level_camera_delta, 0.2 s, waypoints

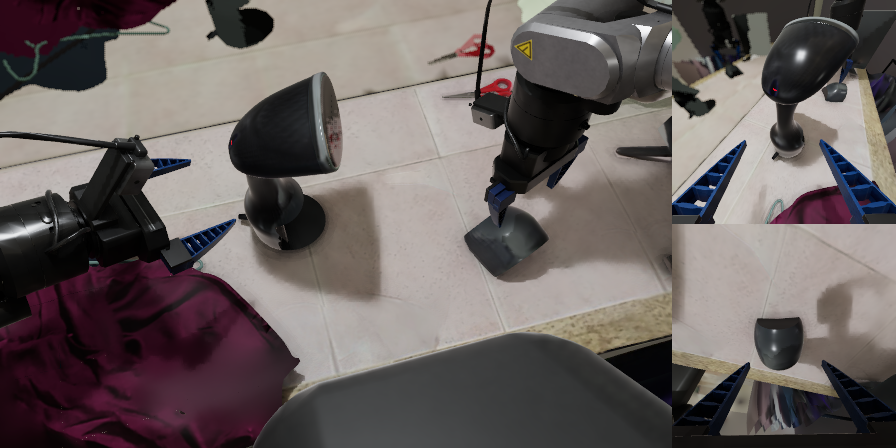R 273 630 305, 13 97 -19, 81 0 59, 101. L -166 543 272, 71 44 55, 61 0 -79, 101. Camera 741, 0 92 39, 100 0 0

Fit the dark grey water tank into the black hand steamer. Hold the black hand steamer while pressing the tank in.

R492511487501500501500 L500500500500500500500
